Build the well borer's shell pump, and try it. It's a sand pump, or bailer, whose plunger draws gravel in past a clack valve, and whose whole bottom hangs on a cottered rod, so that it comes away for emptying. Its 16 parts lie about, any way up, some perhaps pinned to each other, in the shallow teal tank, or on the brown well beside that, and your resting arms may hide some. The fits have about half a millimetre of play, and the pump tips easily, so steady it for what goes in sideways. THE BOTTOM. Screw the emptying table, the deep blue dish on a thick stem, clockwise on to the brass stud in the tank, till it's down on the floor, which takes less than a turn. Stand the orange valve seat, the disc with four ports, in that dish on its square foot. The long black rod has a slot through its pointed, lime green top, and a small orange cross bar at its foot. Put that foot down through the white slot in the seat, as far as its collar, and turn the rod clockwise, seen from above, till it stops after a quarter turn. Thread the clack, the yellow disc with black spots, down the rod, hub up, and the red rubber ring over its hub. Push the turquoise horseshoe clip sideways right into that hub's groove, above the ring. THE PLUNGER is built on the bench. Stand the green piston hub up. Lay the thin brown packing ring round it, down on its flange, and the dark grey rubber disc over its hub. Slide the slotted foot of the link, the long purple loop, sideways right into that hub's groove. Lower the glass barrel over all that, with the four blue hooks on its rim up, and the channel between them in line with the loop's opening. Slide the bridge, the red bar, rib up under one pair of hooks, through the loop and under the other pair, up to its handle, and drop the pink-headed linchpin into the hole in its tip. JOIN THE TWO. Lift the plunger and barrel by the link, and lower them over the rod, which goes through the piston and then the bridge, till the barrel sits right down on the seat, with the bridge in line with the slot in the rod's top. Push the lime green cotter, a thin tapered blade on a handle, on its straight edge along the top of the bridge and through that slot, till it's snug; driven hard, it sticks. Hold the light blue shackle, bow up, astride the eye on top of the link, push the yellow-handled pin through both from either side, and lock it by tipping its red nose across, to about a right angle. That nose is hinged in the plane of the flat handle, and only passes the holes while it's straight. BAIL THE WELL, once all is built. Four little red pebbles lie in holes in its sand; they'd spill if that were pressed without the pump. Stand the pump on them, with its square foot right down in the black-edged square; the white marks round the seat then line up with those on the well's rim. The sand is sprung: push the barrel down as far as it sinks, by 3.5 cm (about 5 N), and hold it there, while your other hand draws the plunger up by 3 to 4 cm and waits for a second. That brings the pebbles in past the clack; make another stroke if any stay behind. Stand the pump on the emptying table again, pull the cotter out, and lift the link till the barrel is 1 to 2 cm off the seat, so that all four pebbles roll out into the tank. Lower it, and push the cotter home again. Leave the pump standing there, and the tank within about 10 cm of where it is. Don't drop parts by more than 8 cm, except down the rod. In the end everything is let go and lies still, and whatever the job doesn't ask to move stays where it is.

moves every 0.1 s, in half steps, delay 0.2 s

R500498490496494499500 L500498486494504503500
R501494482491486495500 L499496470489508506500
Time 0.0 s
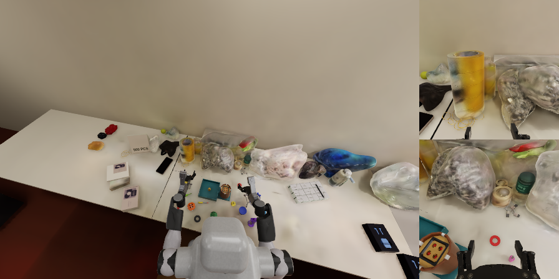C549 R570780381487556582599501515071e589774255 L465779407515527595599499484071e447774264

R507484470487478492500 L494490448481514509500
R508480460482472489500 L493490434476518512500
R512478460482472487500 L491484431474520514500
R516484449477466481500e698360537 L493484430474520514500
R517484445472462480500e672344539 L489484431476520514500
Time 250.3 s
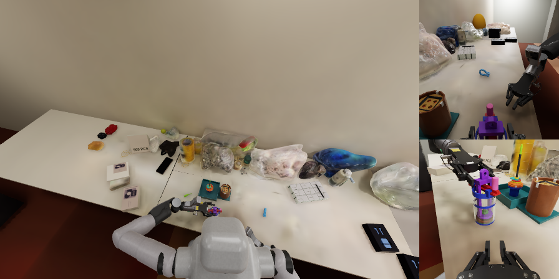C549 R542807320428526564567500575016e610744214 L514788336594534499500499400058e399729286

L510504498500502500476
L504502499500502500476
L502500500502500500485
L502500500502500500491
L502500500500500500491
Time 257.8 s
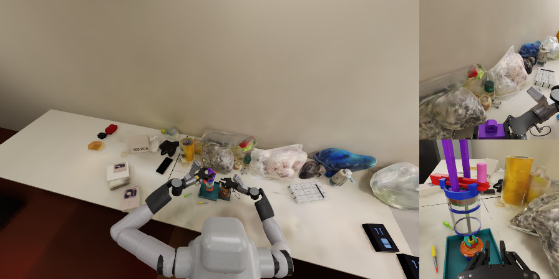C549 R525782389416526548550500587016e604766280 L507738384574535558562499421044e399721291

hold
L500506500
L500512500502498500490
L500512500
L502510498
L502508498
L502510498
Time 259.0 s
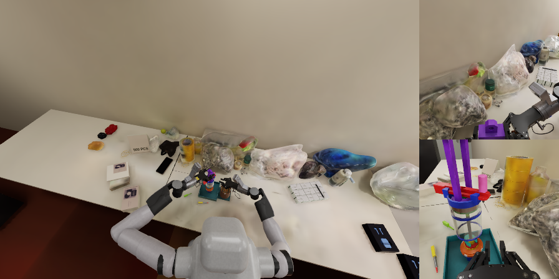C549 R525782389416526548550500587016e604766280 L507743384573534559563500422044e399722290

L500520500
L500514498
L500512500
L500514500
L500516500
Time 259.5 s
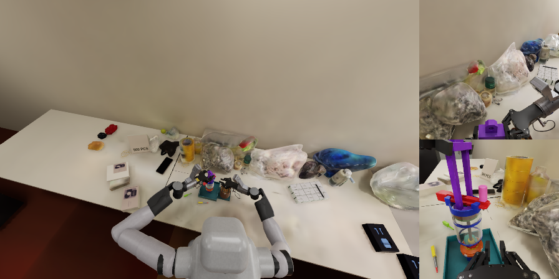C549 R525782389416526548550500587016e604766280 L507747384573534559562500422044e399723290

L500510500
L500510500
L500512500
L500510498
hold
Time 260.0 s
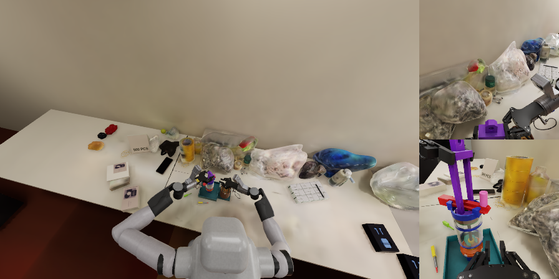C549 R525782389416526548550500587016e604766280 L507750384573534559563500422044e399724290

hold
hold
L500512500
L500526500
L500532500
L500526500
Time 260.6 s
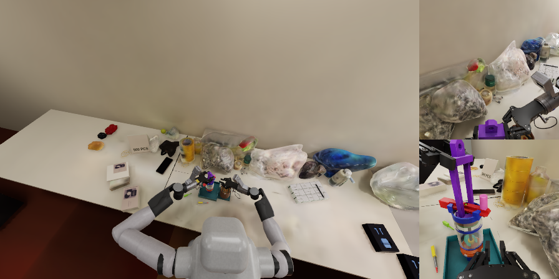C549 R525782389416526548550500587016e604766280 L507753384573534559563501422044e399724290

L500520500
L500520500
L500530500
L500542498
L497550496
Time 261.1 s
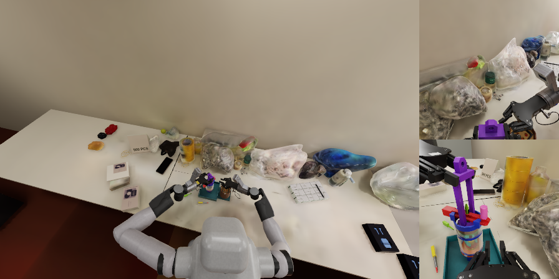C549 R525782389416526548550500587016e604766280 L507757385573533559562501422044e400726290

L497550496
L498538498
L500528498
L500514498498500500514
L500510498498500500510
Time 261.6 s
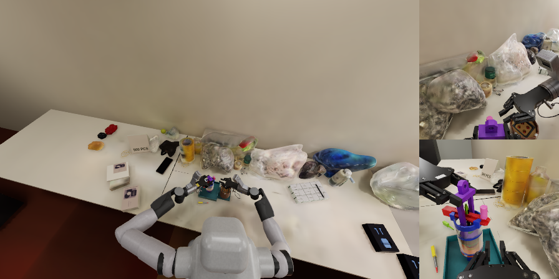C549 R525782389416526548550500587016e604766280 L506766384573534559563501422044e401729290

L498506498498500502507
L498508498
L498506498
L500506498
L488500490
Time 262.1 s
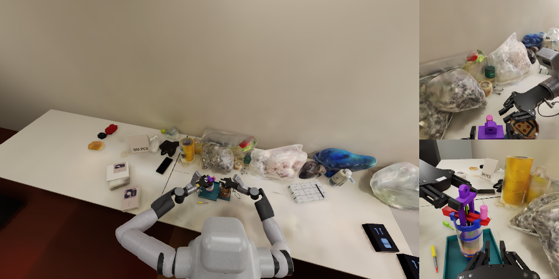C549 R525782389416526548550500587016e604766280 L506767384573534559562500422054e401728289

L477492481
L482494487
L486494488
L486492486
L482492487
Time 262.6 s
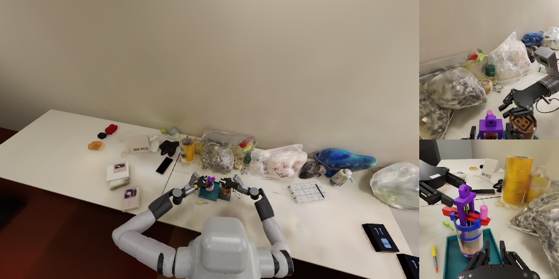C549 R525782389416526548550500587016e604766280 L503766381573535559562500422054e399726286

L486494488
L488496490
L488496490
L489494492
L489494492
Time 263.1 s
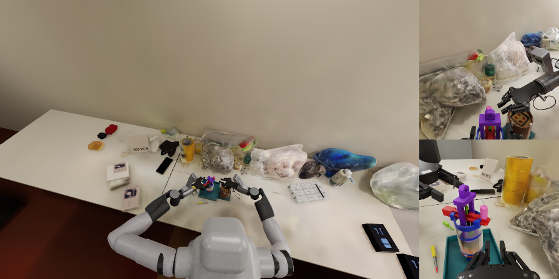C549 R525782389416526548550500587016e604766280 L500764379573535559562500422054e396724283

L493496493
L497500496
hold
hold
hold
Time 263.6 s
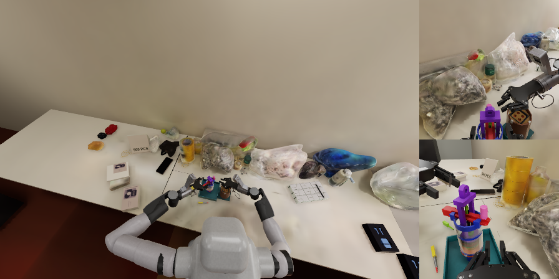C549 R525782389416526548550500587016e604766280 L498763378573535559562501422054e395722281

L485514496498502502467
L471528495497504505467
L450546494495504507478
L444554493493504509495
L444552493493504509500
L446548492495504509500
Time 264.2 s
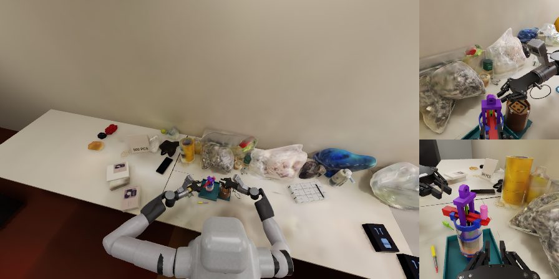C549 R525782389416526548550500587016e604766280 L491771376574539554559501419021e394720279

L444552493494504511500
L446552492493504509500
L446550492495506509500
L442554491493506509500
L444550495493504509500
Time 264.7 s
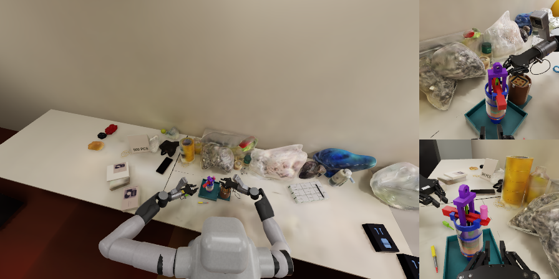C549 R525782389416526548550500587016e604766280 L479782373574547548554501416021e393719276

L446550494493504509500
L446552490493504509500
L448550492495504509500
L448550490495506509500
L448550490493506509500
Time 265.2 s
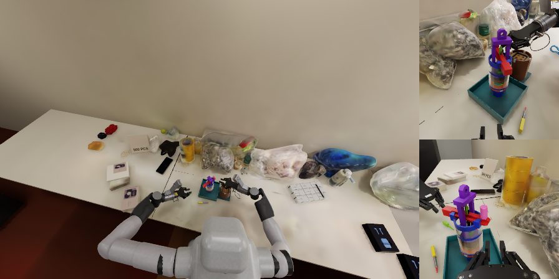C549 R525782389416526548550500587016e604766280 L466794371572555542549501413021e393719276

L452546493493504509500
L471528497
L477522498498502502500
L477526494497502505500
L475526496497502505500
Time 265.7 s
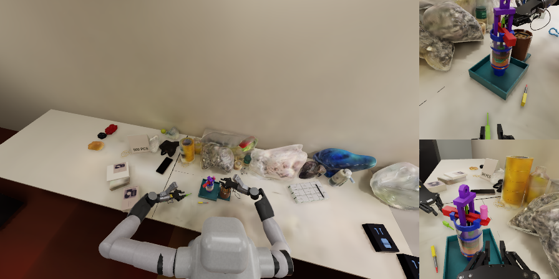C549 R525782389416526548550500587016e604766280 L456803369571560537545501411021e394720277

L481520495
L483518497498502502500
L485516496
L488512500498500502500
L488512498498500502500
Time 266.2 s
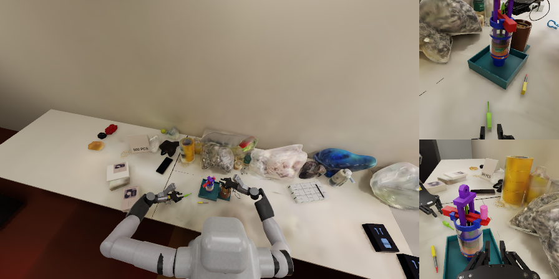C549 R525782389416526548550500587016e604766280 L452807368570562534544500410021e394721278

L489514496496502503500
L489512498
L494506501
hold
hold
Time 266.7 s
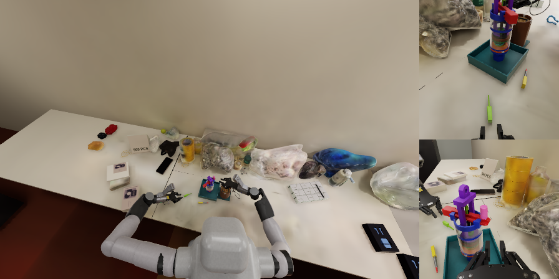C549 R525782389416526548550500587016e604766280 L449810368570564533543499410021e395722279

hold
L509510505500498502500
L520518509
L534528511500496500500
L539536514
L530530509
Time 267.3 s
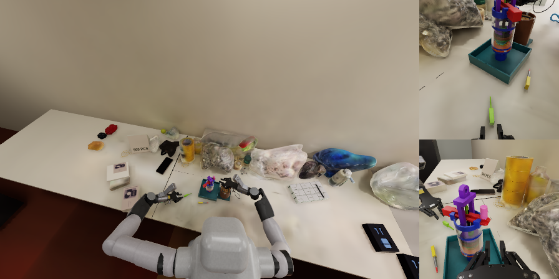C549 R525782389416526548550500587016e604766280 L453812370568564535545501411021e396724280

L519520507
L507512505498498500479
L502506500498498500479
L500502500500498500490
L500502498500500500491
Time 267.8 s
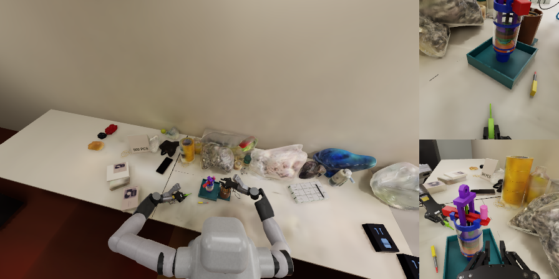C549 R525782389416526548550500587016e604766280 L458817372568564535546500411010e398728283

L499502496498500500491
L498502498498500500491
L498488498
L498472498
L500444502
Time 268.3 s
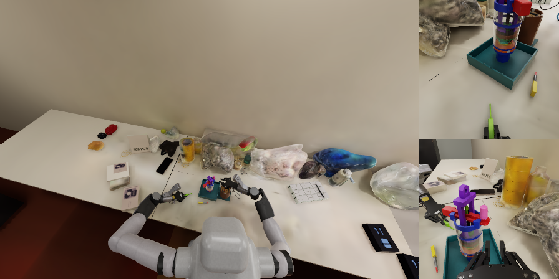C549 R525782389416526548550500587016e604766280 L457817371568565535546499411010e397727283

L503426506
L501448506
L501480504
L502496500
hold
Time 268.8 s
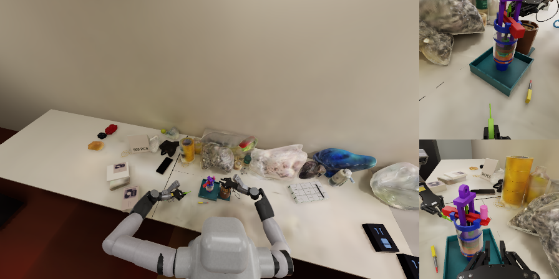C549 R525782389416526548550500587016e604766280 L457806372568565535546500411010e395722280

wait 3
R495500493500506502540 L509480507500498500491
R487500484503512504540 L518462511500494498491
R479504471503516504540 L529440518501494496491
R476506465501518504523 L531434517501494496491
R476506463501518504511 L531434517502492498491
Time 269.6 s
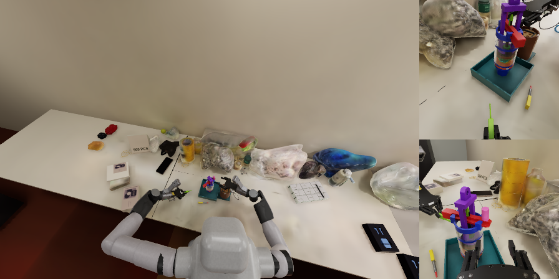C549 R523781387420524555557499582060e602768274 L460800373568564536549498413010e394720279

R476506463503518504500 L533436515502492498491
R476506463503518504500 L536434512502494498491
R474506464501516506500 L534438513502494498491
R472506464501516506500 L540440508502492498491
R472506464503518504500 L547442501500492498491
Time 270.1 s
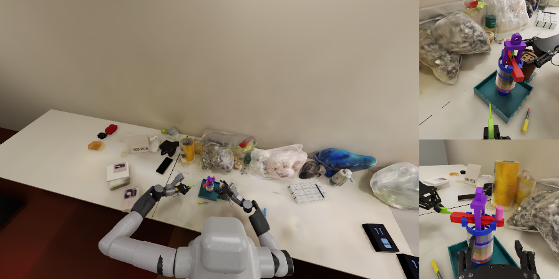C549 R518782380430520569570499571070e597772261 L469784376566563541555497417010e393717278

R472504462501518504500 L550444496500494500491
R482504475499508504500 L553458489500494502491
R492502487 L556470481503494504491
L553480477503496504491
L532488487
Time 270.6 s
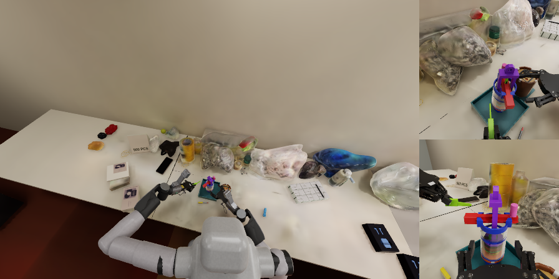C549 R513782374437517576577500563070e592773252 L480774375561564546562497422010e393716279

L527496490500500502491
L525502490501498504491
L530502485
L524504488500500502491
L517504491e505516503
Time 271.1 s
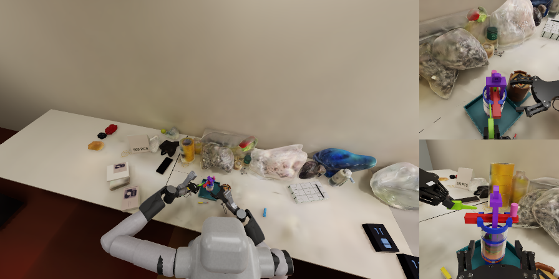C549 R514783374437517576577500564070e592773252 L487772372559565548563499423010e394718281

L516504497e505518505
L513504504
L511506508
L510506511
L509504509
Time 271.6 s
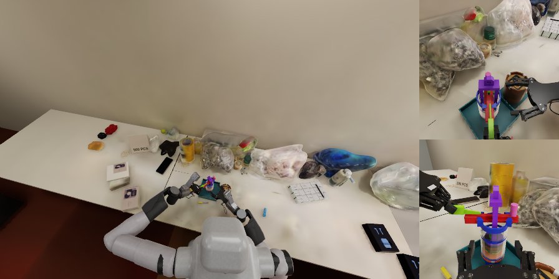C549 R514783374437517576577500564070e592773252 L491773371559565548563500422010e395720282

L505502505
hold
hold
hold
hold
